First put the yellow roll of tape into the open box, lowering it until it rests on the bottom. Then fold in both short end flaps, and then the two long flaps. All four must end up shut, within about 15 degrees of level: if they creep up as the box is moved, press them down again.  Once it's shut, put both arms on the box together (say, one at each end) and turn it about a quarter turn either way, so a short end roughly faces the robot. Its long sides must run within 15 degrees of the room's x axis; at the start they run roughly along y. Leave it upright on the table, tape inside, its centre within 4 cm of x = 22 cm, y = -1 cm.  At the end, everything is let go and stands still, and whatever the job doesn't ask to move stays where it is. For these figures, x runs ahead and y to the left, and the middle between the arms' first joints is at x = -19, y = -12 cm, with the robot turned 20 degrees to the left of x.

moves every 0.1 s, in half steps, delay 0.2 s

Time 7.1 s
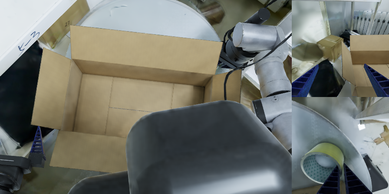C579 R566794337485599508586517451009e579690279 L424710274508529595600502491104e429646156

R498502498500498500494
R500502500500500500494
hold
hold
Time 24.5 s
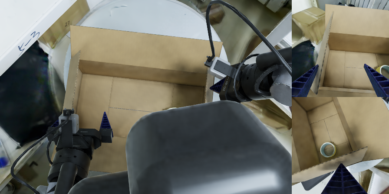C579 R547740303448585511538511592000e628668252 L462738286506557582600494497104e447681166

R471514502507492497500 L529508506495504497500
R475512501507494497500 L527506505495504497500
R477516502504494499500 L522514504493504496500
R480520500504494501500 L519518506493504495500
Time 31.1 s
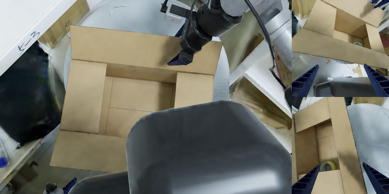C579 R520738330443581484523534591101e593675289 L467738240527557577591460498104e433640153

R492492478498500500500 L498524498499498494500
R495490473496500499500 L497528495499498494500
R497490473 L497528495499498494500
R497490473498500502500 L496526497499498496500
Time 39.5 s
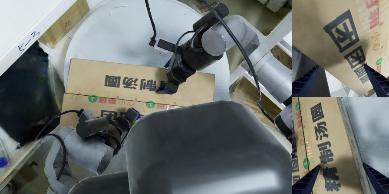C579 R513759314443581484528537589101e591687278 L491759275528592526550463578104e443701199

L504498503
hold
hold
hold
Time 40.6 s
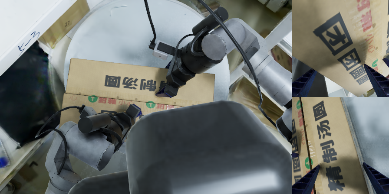C579 R513759312443581485528537589101e592687276 L492759278529592526551462577104e442701203

R510500492496518501500 L487498534512508513500e482500529
R508500489498512502500 L493496527510506510500e481498525
R506500491498508500500 L496496528507508505500
R505498493496512499500 L496496532507508504500
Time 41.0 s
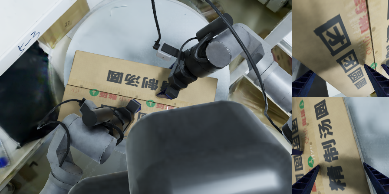C579 R515759312442581490536536586102e596688273 L490760281525593527555464575104e440702208

R508498491496514499500 L490494539509508506500
R504500491498508500500 L495494527507506504500
R502498490498508500500 L495494527507506504500
R504498491496512501500 L496494532507508504500
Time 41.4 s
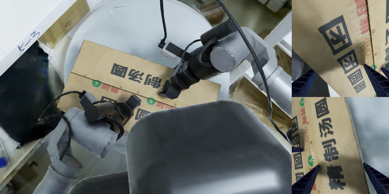C579 R517759312443582495544536582102e598689270 L488760286522593528561464570104e438702212

R506498491496512501500 L495494538509508504500
R504498493498512500500 L495494536509508504500
R502498490498512500500 L497494536507508504500
R502498492496512499500 L499494536507508504500
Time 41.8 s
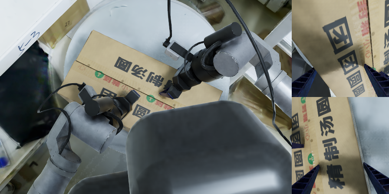C579 R519759312443582499552536577102e600689268 L486760291520593531566464566104e437701216

R502498492496512499500 L499494536507508504500
R500498490498512502500 L499494536509508504500
R498498489498510502500 L500494529508508502500
R498498491498510502500 L502494529506508501500
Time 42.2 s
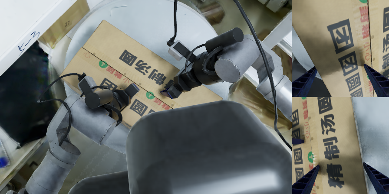C579 R521759312445583504560536571102e602690265 L485760297518592533571464560104e436701220

R498496491498510500500 L502494533508508502500
R498496491496512499500 L503494535508508502500
R496496491496512501500 L502494533508508502500
R495496493498512502500 L502494533508508502500
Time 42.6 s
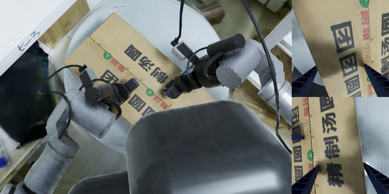C579 R522760312446584509567536565102e603690262 L484760302518592536575464555104e435700224

R493496493498512502500 L504496531507508504500
R491496492498512502500 L504496533507508504500
R491496494498512502500 L506496534508508502500
R491496494498512502500 L508496532506508501500
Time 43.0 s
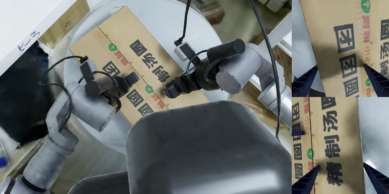C579 R523760312448584513573536557102e603691260 L483759308517590539579464549104e435699228

R491496492498512502500 L508496532506510501500
R491496492498506502500 L508496522506506499500
R489496492498506502500 L508496520506506499500
R489496494498510502500 L509498526506508501500
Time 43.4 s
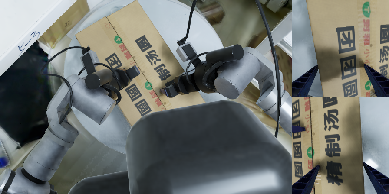C579 R523760312450585517579536550102e602692257 L483759314518589542583463543104e435699232

R487496493497512504500 L508496532506508501500
R487496493498512502500 L510496531508508502500
R489496494498512502500 L510496531508508500500
R489496494498506502500 L511498518504506499500
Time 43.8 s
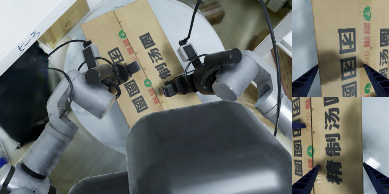C579 R523760312452585520583536543102e602693255 L482759320518588545585464537104e435698235

R487496493498506502500 L510496520504506499500
R485496495498510502500 L513496527506508499500
R485494495497512504500 L512496531508508502500
R485494495497512504500 L515498529506508501500
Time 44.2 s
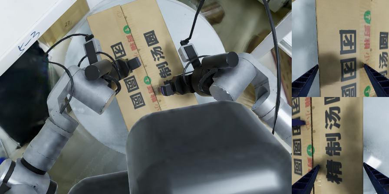C579 R523760312455586523586536536102e600695254 L483759324519586547587463532104e435697237

R487496495500512502500 L515496527506508499500
R484496497500510502500 L515496525506508499500
R482496496498510502500 L515498525506508499500
R482496496498512502500 L517498528508510500500
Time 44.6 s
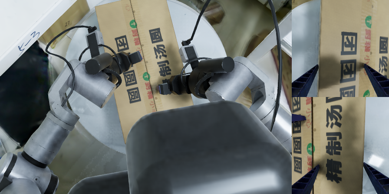C579 R522760312457586526589536528102e598696252 L484759330520584550590464525104e436696241

R481494494497512504500 L517498528506510499500
R483494495497508504500 L516498520504506499500
R482496496497508504500 L518496522504506499500
R483494503500510502500 L520498524506508499500
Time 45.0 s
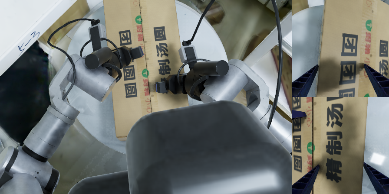C579 R520760312460587529591536519102e595698250 L485759336522582553591464519104e436695244

R482494500500512502500 L521496527509508498500
R482494500500510502500 L518500520507508497500
R480494500497510504500 L518498522504508499500
R479494502497512504500 L520498524504508499500
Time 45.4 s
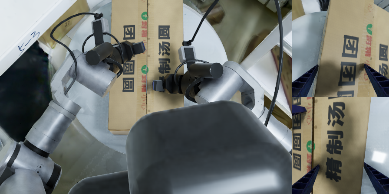C579 R519760312463587531593536511102e592699249 L486759341524580556592463512104e438694247

R481494504500510502500 L522498523507508497500
R496492501 L506496513504506499500
R511490498 L489494504
R516490499 L485494503
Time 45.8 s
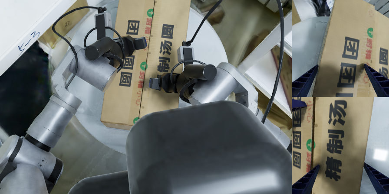C579 R517760312465588533593536503102e589701248 L488758346527577557593463506104e438693250

R516484499 L485486503
R513474498 L489474504
R503454474 L488454477
R494438446 L488438449
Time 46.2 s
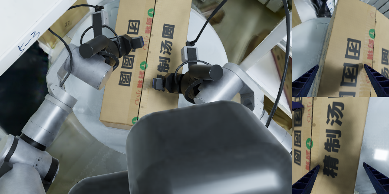C579 R520757312464587533593537503102e591700247 L486756346528577557593463505104e436692249

R487432434 L491436433
R486432436 L491434435
R489458463 L495460462
R492486488 L498488489
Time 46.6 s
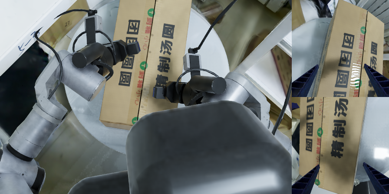C579 R519745301465588533593536503102e592700244 L483744336527577557593463506104e429691244

L498502498
L496502497
L496502497
L496502497
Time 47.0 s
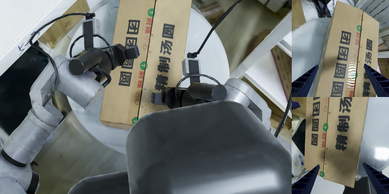C579 R518742298464587533593537503102e592700242 L483741333528577557593463505104e426691241

L498502500
hold
hold
hold
hold
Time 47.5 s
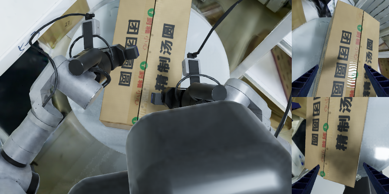C579 R518742298464587533593537503102e592700242 L483741333528577557593463505104e426691241

hold
hold
hold
hold
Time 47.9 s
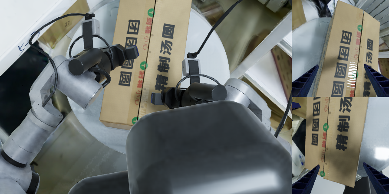C579 R518742298464587533593537503102e592700242 L483741333528577557593463505104e426691241

hold
hold
hold
hold
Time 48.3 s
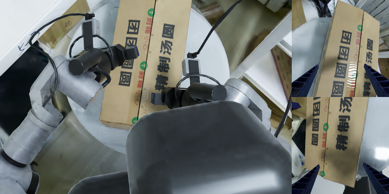C579 R518742298464587533593537503102e592700242 L483741333528577557593463505104e426691241

done
